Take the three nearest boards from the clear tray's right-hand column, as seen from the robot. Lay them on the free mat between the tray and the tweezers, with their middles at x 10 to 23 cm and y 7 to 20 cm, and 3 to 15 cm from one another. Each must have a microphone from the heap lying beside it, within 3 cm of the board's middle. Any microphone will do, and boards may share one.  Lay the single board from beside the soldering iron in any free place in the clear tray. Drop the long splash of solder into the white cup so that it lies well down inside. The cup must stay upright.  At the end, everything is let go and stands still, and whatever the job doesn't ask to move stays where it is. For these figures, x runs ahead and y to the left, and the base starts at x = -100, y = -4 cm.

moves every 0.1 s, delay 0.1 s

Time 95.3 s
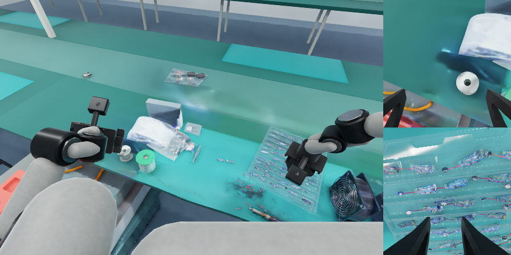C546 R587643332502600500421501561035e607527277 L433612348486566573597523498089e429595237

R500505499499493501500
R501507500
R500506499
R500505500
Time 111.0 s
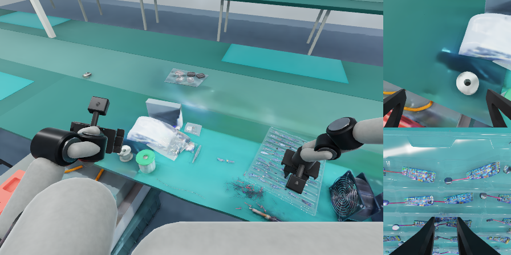C546 R586650331500600500416500554026e605532280 L433612348486566573597523498089e429595237

R500501499500500500510
R501501498
R501501498
R500501498
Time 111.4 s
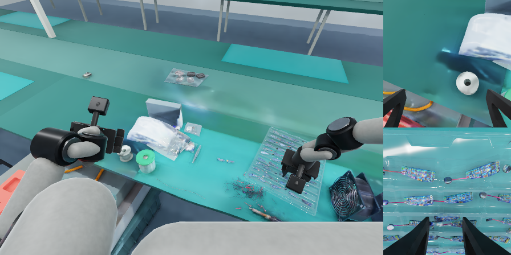C546 R586650331500600500416500554037e605532280 L433612348486566573597523498089e429595237

hold
R501501499
R502501500
R502501501
R503501503
R503498503
R503495503
R502495502
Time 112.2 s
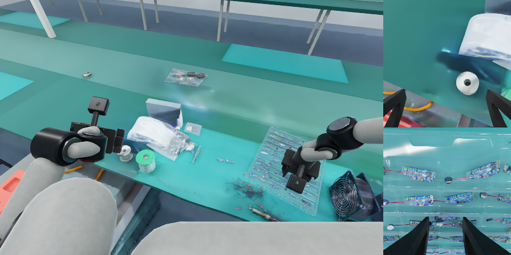C546 R586650331499600500416500554037e605532280 L433612348486566573597523498089e429595237

R502496503
R503496503
R502496504
R502496504
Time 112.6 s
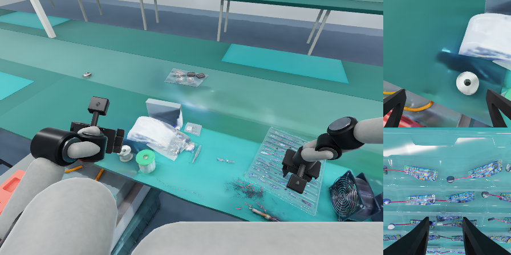C546 R586650331500600500416500554037e605532280 L433612348486566573597523498089e429595237

R502496504
R501497502
R500498502
R500499502
R499499502
R499499502
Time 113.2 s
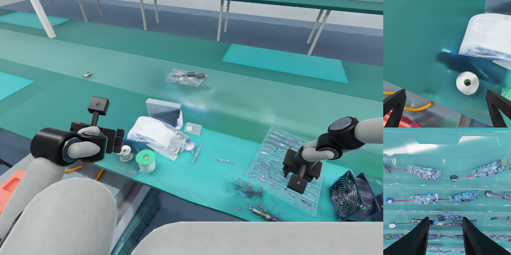C546 R587650331501600500416501554037e606531280 L433612348486566573597523498089e429595237

R499499502
R498499502
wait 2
R499498501505500497500
R498496501511500493500
R497496499513499492500
R499498499513499492500
R501500501513499492500
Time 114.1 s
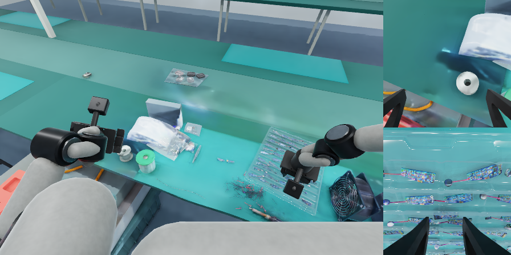C546 R586649331509599513416501554037e606529278 L433612348486566573597523498089e429595237

R498502500513499492500
R498502500507499496500
R498502498
R499501498
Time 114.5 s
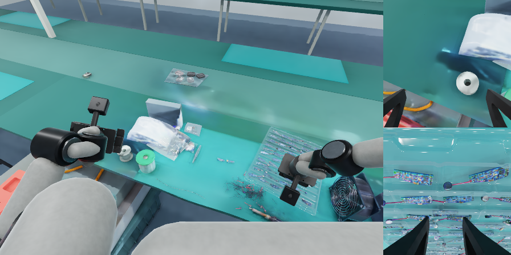C546 R586649332517595527415500553037e607529277 L433612348486566573597523498089e429595237

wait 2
R500502500
R500504500
R500504500
R500505500
R499504500
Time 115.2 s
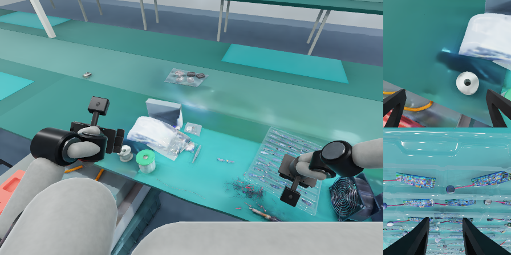C546 R586650331517595526415501553037e607529277 L433612348486566573597523498089e429595237

R499504500
R499504500
R498503500
R498503499
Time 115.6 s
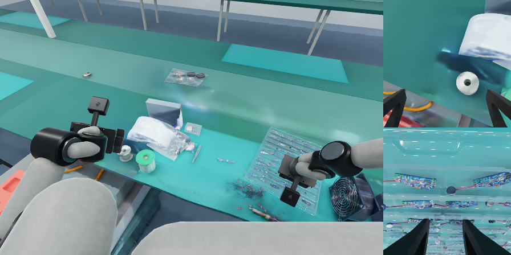C546 R587650332518595526415501553037e607530277 L433612348486566573597523498089e429595237

R498503499
R498503499
R498502499
R498502499
R498502499
R498502499500500500486
R498502499500500500486
R499503498500500500491
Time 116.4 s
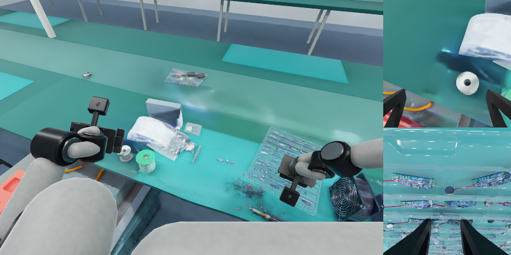C546 R586650332518595527415501553030e607530277 L433612348486566573597523498089e429595237

R499502498
R499502498
R499502498
R499502498500500500507
R499502498
R499502499
R499502498
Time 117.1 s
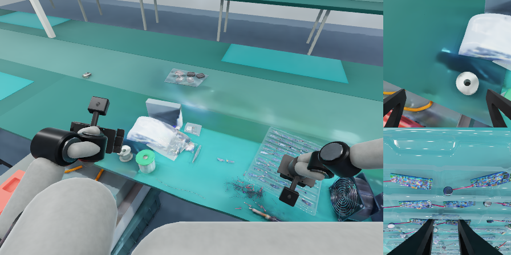C546 R586650332518595527415501553027e607530277 L433612348486566573597523498089e429595237

R499502498
R500498499
R500495500
R501487500
R501482501
R502485501
R504494499
R503499497
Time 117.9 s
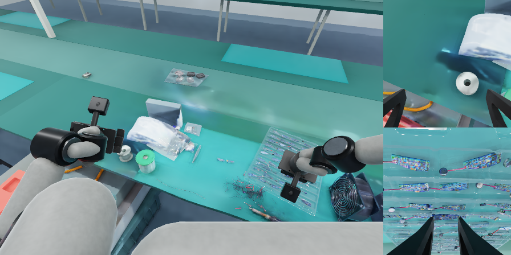C546 R586646333517594529415500552027e607527276 L433612348486566573597523498089e429595237

R502500496
R502499497
R502499497
R501499498
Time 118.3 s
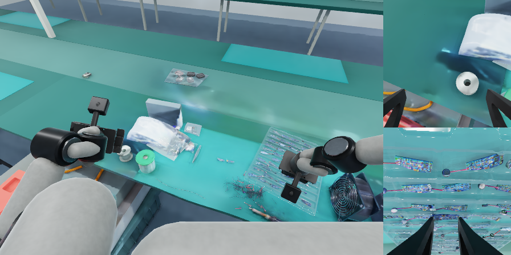C546 R586646333517594528415500553027e607527276 L433612348486566573597523498089e429595237

hold
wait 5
R488495507500498500500
R475491513500496500500
R477492512500496501500
